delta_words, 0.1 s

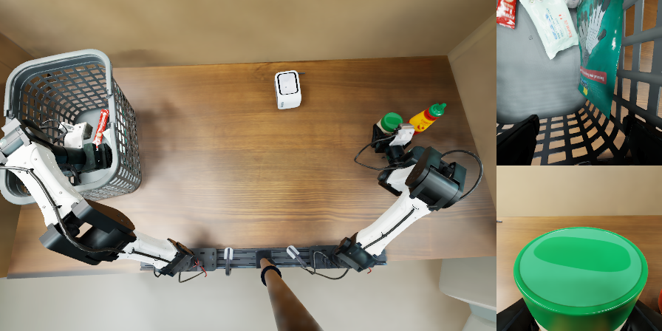R 495 875 414, -5 19 98, 100 1 5, 68. L -440 715 232, 17 95 25, 97 -21 15, 82. Camera 905, -1 96 29, 100 2 0

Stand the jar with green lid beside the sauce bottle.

R close 34 L right 0 tipaway 0 open 1
